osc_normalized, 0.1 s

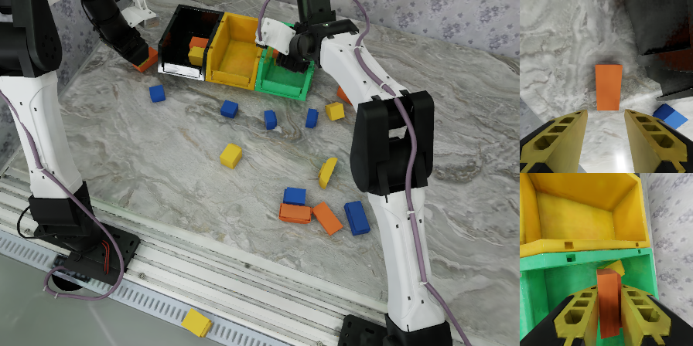R 535 75 69, 46 49 -74, 86 -4 50, 21. L 422 426 44, 9 -5 -99, -35 -94 2, 46. Camera -73 -84 704, 41 15 -90, 34 -94 0

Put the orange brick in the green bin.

[-0.002, -0.002, -0.007, 0.000, 0.000, 0.000, 0.77, 0.003, -0.001, -0.016, 0.002, 0.004, -0.004, 0.01]
